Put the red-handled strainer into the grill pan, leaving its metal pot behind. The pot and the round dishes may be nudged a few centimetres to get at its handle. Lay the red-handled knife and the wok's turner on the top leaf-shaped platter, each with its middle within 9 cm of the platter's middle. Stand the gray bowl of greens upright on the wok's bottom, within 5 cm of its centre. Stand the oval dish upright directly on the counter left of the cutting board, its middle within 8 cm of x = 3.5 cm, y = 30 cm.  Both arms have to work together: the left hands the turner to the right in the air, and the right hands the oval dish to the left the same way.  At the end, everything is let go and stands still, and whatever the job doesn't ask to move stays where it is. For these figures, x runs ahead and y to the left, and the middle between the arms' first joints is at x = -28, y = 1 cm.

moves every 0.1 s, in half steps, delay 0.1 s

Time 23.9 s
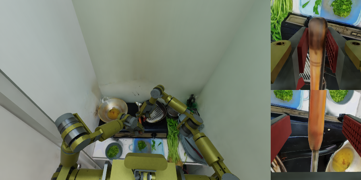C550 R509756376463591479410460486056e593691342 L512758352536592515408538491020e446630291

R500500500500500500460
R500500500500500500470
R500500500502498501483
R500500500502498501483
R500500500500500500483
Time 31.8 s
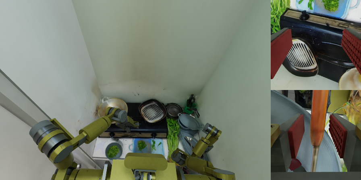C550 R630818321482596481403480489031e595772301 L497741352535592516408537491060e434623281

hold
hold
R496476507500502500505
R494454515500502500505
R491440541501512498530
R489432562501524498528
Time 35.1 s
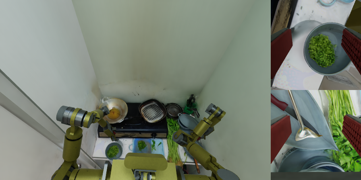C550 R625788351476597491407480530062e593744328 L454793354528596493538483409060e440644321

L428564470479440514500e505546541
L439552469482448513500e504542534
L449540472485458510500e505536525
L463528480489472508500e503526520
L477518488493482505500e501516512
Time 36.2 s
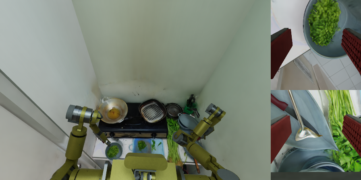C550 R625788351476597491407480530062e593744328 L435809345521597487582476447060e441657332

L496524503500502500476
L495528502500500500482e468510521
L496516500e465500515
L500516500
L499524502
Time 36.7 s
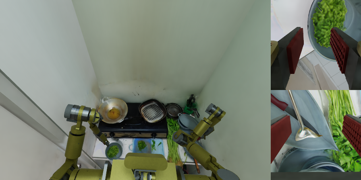C550 R625788351476597491407480530062e593744328 L433814345520597487581476447033e437659335

L497528501
L497528501e474516518
L496526498e470514518
L499522497
L501524498
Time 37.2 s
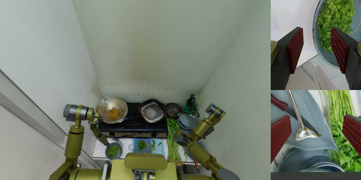C550 R625788351476597491407480530062e593745328 L432821345520597487582476447034e433664340

L504528497
L504528497
L502526496
L502522496
L504514497
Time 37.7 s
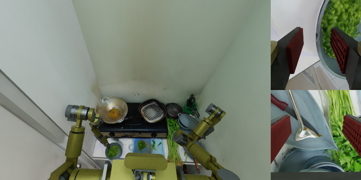C550 R625788351476597491407480530062e593745328 L433828345520597487581476447034e432669342

L503508499e486502504
L501504498500500500466e487498502
L501500498500500500466
L500500500500500500477
hold
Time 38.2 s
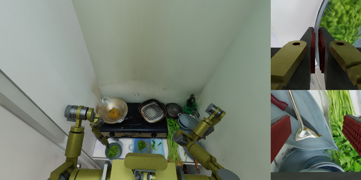C550 R625788351476597491407480530062e593745328 L434830345520597487581476447003e430670343

hold
hold
L500474500
L501450498
L499426497502492501497
L497406494502484501497
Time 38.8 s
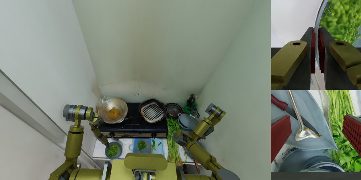C550 R625788351476597491407480530062e593745328 L434823345521597487582476448003e430664340

L494398494502478501497
L493400496502474501497
L494400506503472499497e502422433
L497402519503472499497e504430429
L500404530500472500497
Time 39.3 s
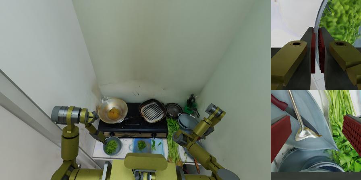C550 R625788351476597491407480530062e593745328 L433796344523597493592476469003e433643324

L501404537502472501497
L501404539504472502497
L501404539502472501497e505460437
L501408539502472501497e495464443
L506408540503472499497
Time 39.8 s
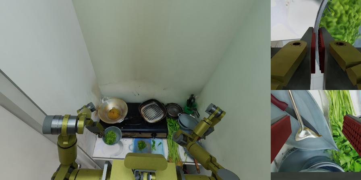C550 R625788351476597491407480530062e593745328 L433771351523597499597477498003e438632307

L503428529503478499497
L500448521502486501497
L501472512500492500497e491490488
L500492504e484492496
hold
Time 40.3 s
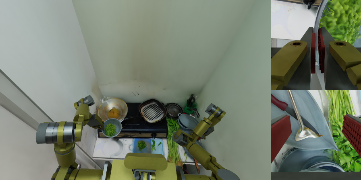C550 R625788351476597491407480530062e593745328 L433756358523597503597477512003e439628298

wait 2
L498502504e501502503
L497504514499492502497e502504508
L495508527498484504497e503508515
L495514538500480504497e504512522
L495518547500474504497e505516528
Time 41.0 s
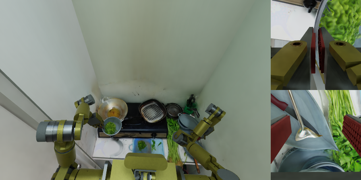C550 R625788351476597491407480530062e593745328 L433757360522597504596477518003e439628300

L494520553498468504497e507520533
L496522562500464504497e507524538
L499526565501462503497e507526538
L502528567499462502497e508528541
L504530568502460501497e508532541
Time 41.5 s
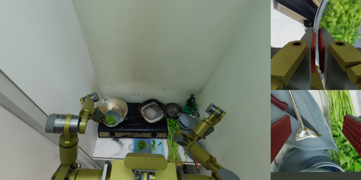C550 R625788351476597491407480530062e593745328 L432763378516598511583480552003e440634309

L508530566503462499497e508530536
L510530562501464498497e507532538
L512530557501466498497e507532533
L514528551502468496497e505528528
L512524545502472496497e505526523
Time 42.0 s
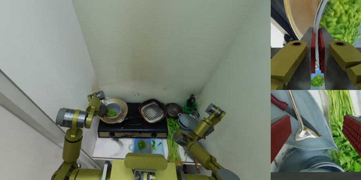C550 R625788351476597491407480530062e593745328 L434770396512598518558478578003e442643319

L511520533502478496497e506522519
L510514524502486496497e504516514
L506508515501492498497e502510508
L502504505e501504503
hold
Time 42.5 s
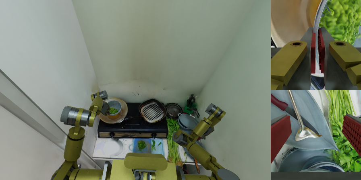C550 R625788351476597491407480530062e593745328 L437774403512597522545476586003e443647323

hold
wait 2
L498512499
L497524501
L498528499
L496528498
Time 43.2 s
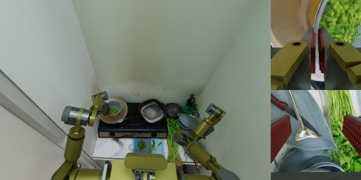C550 R625788351476597491407480530062e593745328 L436777404511597522545475586003e443648324

L496526498
L498526499
L497526501e485508515
L496528498e483508514
L497528496
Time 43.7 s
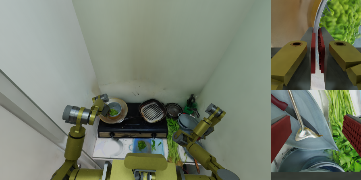C550 R625788351476597491407480530062e593745328 L436784404511597523546475585003e442651327

L498528499
L498528499
L496522498
L498514499
L500508500
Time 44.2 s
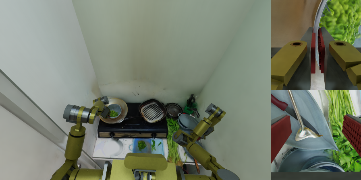C550 R625788351476597491407480530062e593745328 L435790404511597522546475585003e440654330

L500504500499500502517
L500502500499500502517
L500500500500500500515e493498501
L500500500500500500505e490496501
hold
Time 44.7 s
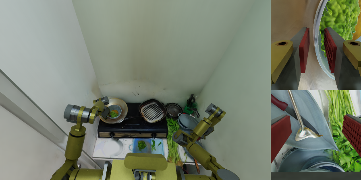C550 R625788351476597491407480530062e593745328 L435792403510597522546476586018e440654331

hold
hold
L498478495
L497456489500498500500
L504436484500486500537
L511426476497474501537
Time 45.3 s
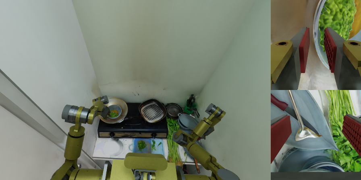C550 R625788351476597491407480530062e593745328 L435786402510597522543476587023e441651327

L516428475497472501528
L520436476497470501509
L517436477498470504500
L517438477498472504500e522478451
L514452483499478502500e503476465
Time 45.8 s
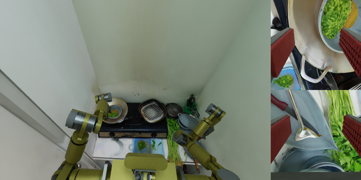C550 R625788351476597491407480530062e593745328 L440768394503598520516480597055e452645314

L514468487497486501500
L506482494499492502500
L499496502
Le490494501
Le490494501
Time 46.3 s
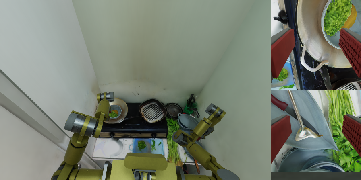C550 R625788351476597491407480530062e593745328 L441762392500598519507481598055e454642309

hold
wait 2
Re500500500
R504500502499504497500e503502499
R509500505498508495500e504504497
R515502506499512493500e505506498
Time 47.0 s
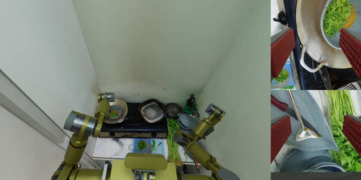C550 R625788351476597490407481532062e593745328 L441762392500598519507481598055e453642309

R519502508500516491500e508508498
R522502510500518491500e511510497
R524502511499520488500e512512495
R527502513500524487500e513514493
R528502515502526488500e514516492
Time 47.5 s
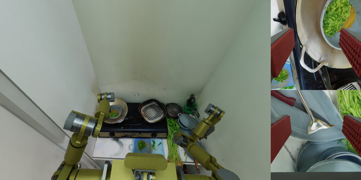C550 R630789354483598493412488546062e595747327 L441762392500598519507481598055e453642309

R530502516503528486500e515518492
R532502517502530483500e516518491
R529500518503530486500e516518491
R528500520506530485500e517518489
R530500521508532486500e518520487
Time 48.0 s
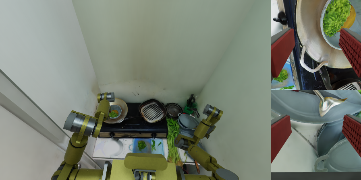C550 R639789359497600500430498571062e600752324 L441762392500598519507481598055e453642309

R527498521508532486500e518520487
R524498522509534487500e519520485
R519498524511532488500e519522485
R516498525511530488500e518520484
R513498523513530489500e518520484
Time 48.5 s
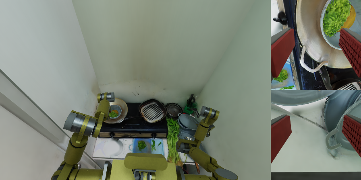C550 R645788366511599508457498590062e605757321 L441762392500598519507481598055e453642309

R508500523514530492500e518520483
R504500522513528493500e519518485
R501500523513528493500e519518485
R497502521514526496500e518516484
R494504519513524498500e516516484
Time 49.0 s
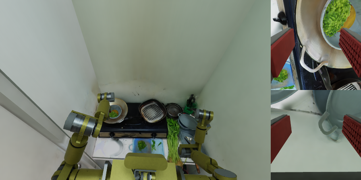C550 R646788372521596516484487598062e610762316 L441762392500598519507481598055e453642309

R490504518513522498500e516516484
R487506516514520499500e514516483
R485508515513520500500e513514484
R484508512511518501500e512512486
R484508509508516502500e511510488
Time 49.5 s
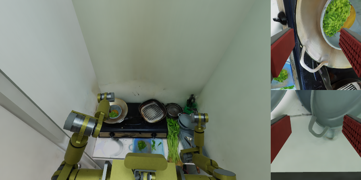C550 R643789377526594524505474596062e614766312 L441762392500598519507481598055e453642309

R482508508508514502500e510510490
R484506509508512502500e509510487
R485508506508510502500e508508489
R486506504505508503500e506508489
R487506502504506502500e506504494
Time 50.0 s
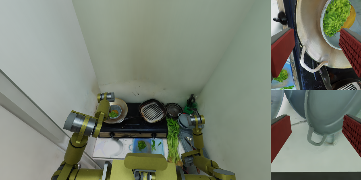C550 R638791379527592527518467593062e616769309 L441762392500598519507481598055e453642309

R492504502504504502500e504504493
R497502501e502502496
Re501500498
hold
hold
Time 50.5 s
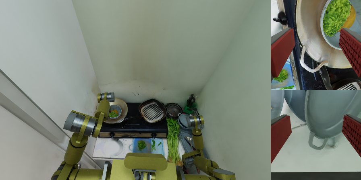C550 R637792380526592528521466592062e617769308 L441762392500598519507481598055e453642309

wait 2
R499512497504500497475
R499524497505500496475
R500530496504500497483
R502528496504500497500
R502528496505498496500
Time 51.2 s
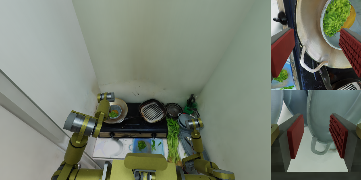C550 R637797380528591532520462590033e617773303 L441762392500598519507481598055e453642309

R502528496
R502530496502500496500e489518469
R501528498505500496500e486518467
R499524497
R503524499
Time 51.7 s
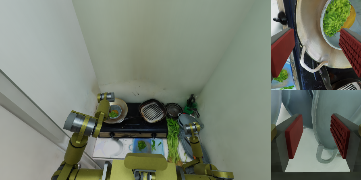C550 R638804379531588535518458589034e616778294 L441762392500598519507481598055e453642309

R507524504501498498500
R509526505
R508528507
R507520504
R504510502
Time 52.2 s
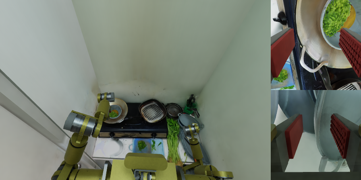C550 R639809381531588537516457589034e617779290 L441762392500598519507481598055e453642309

R502508501e489504494
R500504500501500498466e489502494
R498502499500500500466
R500500500500500500477
R502498501500502500494
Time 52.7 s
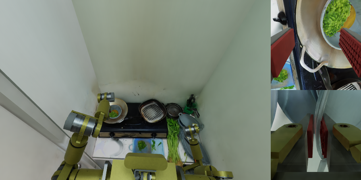C550 R640811381532587537516457589007e616780289 L441762392500598519507481598055e453642309

R500500500500500500494
R500500500500500500494
R496478500
R493456501
R484432505502496501494
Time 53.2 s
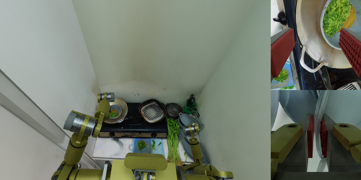C550 R639809381532588536517458589007e615779292 L441762392500598519507481598055e453642309

R475416505502494501494
R467412507502492501494
R459410508499488502494
R459414508499488502494
R459416508502488501494
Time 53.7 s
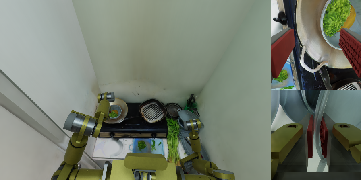C550 R632787381529588537511458590007e613771306 L441762392500598519507481598055e453642309

R467432507502490501494
R477452505
R489476503
R497494501
hold
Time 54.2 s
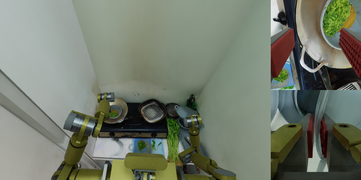C550 R625774382526588540506458590007e609764316 L441762392500598519507481598055e453642309

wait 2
R478502511500488500494e497500501
R416508534500460500494e487502500
R333514553502430501494e472504496
R254522542504406502494e461508492
R200526503504392505494e453508490
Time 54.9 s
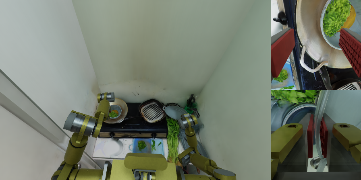C550 R599776390508588548471456585007e605764316 L441762392500598519507481598055e453642309

R176522452504388509494e448506488
R189514402502394513494e448504488
R227506370501404514494e454502489
R298500372500428513494e465502490
R387500414500458509494e479502493
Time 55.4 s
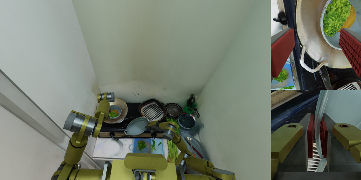C550 R519779370456584532418448524007e593766313 L441762392500598519507481598055e453642309

R461500467501486503494e493502496
R494500494
hold
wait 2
L504500497499498497500e497498501
L512502491497490494500e495498502
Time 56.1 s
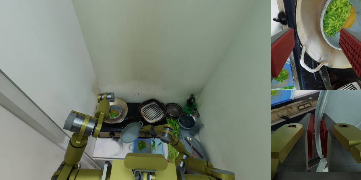C550 R509779362450582527417445513007e591766312 L441762392500598519507481598055e453642309

L519504481491480491500e493498505
L529504472486474488500e491498509
L536502467485468485500e488498509
L539502462482462483500e486498508
L543498458477458483500e483498514
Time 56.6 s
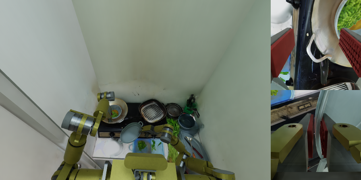C550 R509779362450582527417445513007e591766312 L447763386506599511484490598055e451641310

L544496456475456487500e482498513
L545492454473456487500e482498513
L544488453473456487500e482498513
L540486456473460490500e484498509
L537484461474464493500e485500510
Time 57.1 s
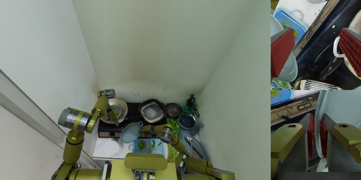C550 R509779362450582527417445513007e591766312 L460761372520598491442520579055e446641313

L530486466478468495500e486500508
L524488472481474497500e487498507
L518488480485482499500e492500507
L508492489492490498500e496500503
L502498496e497500501
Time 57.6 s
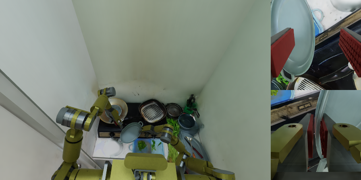C550 R509779362450582527417445513007e591766312 L467757364528594480425534557055e443641315

hold
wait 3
R489482503501498503494
R482464508503498504494
R474444513504498505494e507462545
R469432515505498507494e514450558
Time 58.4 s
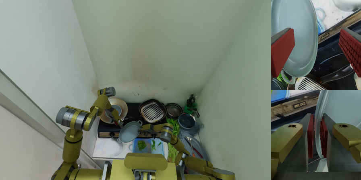C550 R506774363448581527418444512007e589763314 L467757364528594479425535556055e443641315

R482444516
R488458509
R493476505e509472525
R498494504e518486517
R503500504
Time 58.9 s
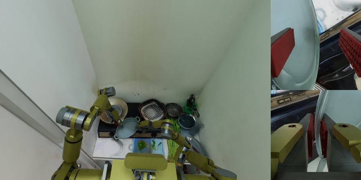C550 R503763365446579528420441511007e591754323 L467757364528594479425535556055e443641315

hold
L500500500500500500460
L500500500500500500460
L500500500500500500460
L500500500500500500475
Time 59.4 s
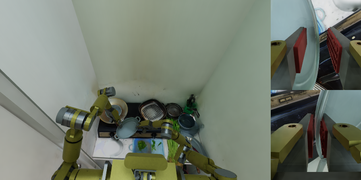C550 R503764366446579528420442511007e592754324 L467757364528594479425535556015e443641315

L500500500500500500495
hold
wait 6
R500500500500500500524
R500500500500500500524
R500500500500500500521
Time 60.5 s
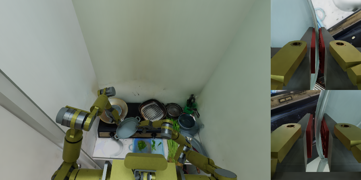C550 R503763366446579528420442511017e592754324 L467757364528594479425535556003e443641315

R500500500500500500505
hold
hold
hold
R515482494500500500516
R527462487500500500516
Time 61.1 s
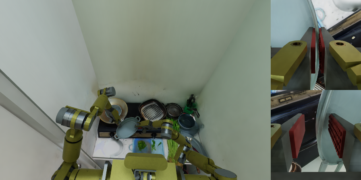C550 R503763365446580528419442511032e592753325 L467757364528594479425535556003e443641315

R548446496500500500526e539462537
R564438503500500500517e559450546
R558454511503500499511
R544468515
R521484507e531482514
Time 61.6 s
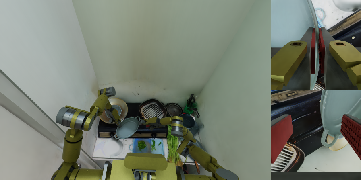C550 R516750365446579528419442510059e600745332 L467757364528594479425535556003e443641315

R504496502e522488510
R504500502
hold
hold
L497510501e502504505
L490540501501504498497e502514517
